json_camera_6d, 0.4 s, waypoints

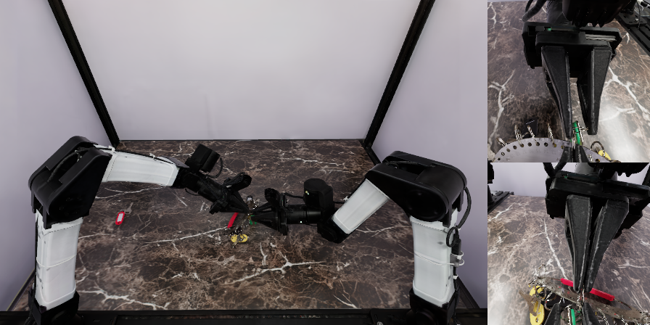R 35 154 711, -98 8 21, 9 -72 69, 19. L 1 137 715, 84 52 17, -20 59 -78, 2. Camera 656, 0 -76 -65
{"right": {"position": [0.035, 0.154, 0.711], "rotation": [-0.201, -0.694, -0.691, 0.093, -0.716, 0.692], "gripper": 0.019}, "left": {"position": [0.001, 0.137, 0.715], "rotation": [0.504, -0.623, -0.598, -0.204, 0.587, -0.783], "gripper": 0.002}}

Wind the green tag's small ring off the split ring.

{"right": {"position": [0.037, 0.151, 0.714], "rotation": [-0.235, -0.417, -0.878, 0.052, -0.907, 0.417], "gripper": 0.016}, "left": {"position": [0.005, 0.132, 0.710], "rotation": [0.502, -0.609, -0.614, -0.178, 0.621, -0.763], "gripper": 0.000}}
